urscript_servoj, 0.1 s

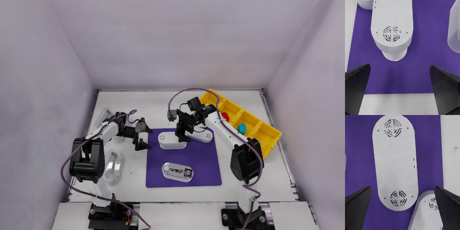R joints 29 119 103 -50 -37 -52, 372 -4 133, -1 68 -73, 100 -1 -2, 90. L joints -2 107 68 -41 69 78, 340 150 103, 3 -94 -35, -100 -4 3, 86. Camera -83 6 989, 55 3 -84, 4 -100 -1
servoj([0.5075, 2.0738, 1.8046, -0.8809, -0.6416, -0.9013]) # right
rq_move(13) # right
servoj([-0.0352, 1.8628, 1.1798, -0.7207, 1.2117, 1.3676]) # left
rq_move(22) # left

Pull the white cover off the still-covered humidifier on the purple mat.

servoj([0.5305, 2.0906, 1.8249, -0.8742, -0.6571, -0.9069]) # right
rq_move(10) # right
servoj([-0.0380, 1.9050, 1.1673, -0.6046, 1.2775, 1.3178]) # left
rq_move(20) # left
